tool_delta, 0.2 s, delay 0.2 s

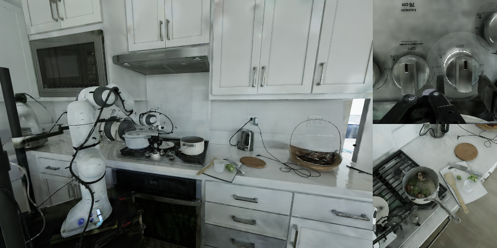R -270 406 1110, 1 100 0, -96 0 28, 39. Camera 473, 0 17 99, 100 0 0

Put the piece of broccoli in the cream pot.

R511448369499502499548
